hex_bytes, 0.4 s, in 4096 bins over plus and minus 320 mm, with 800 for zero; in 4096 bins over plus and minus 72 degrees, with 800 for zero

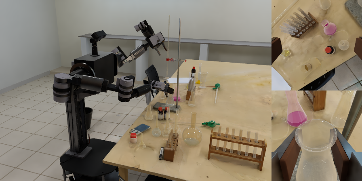R 288 713 1921, 60 45 66, 74 -1 -67, 28. L 238 439 2188, 51 84 -18, -77 35 -54, 74. Camera 874, 0 34 94, 100 0 0

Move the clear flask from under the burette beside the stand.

7007426678928077AAC70800800800800800800000
